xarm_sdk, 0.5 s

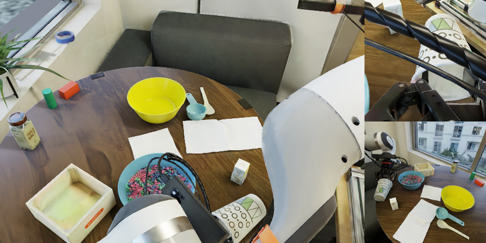R 444 216 38, -46 -67 -58, -82 57 -2, 51. Camera 438 521 651, 22 -67 -71, -95 -31 0
arm.set_servo_cartesian([443.6, 216.2, 38.0, -178.3, -54.4, -126.5])
arm.set_gripper_position(490)

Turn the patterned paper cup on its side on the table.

arm.set_servo_cartesian([446.2, 222.0, 42.5, -179.9, -52.4, -125.0])
arm.set_gripper_position(498)
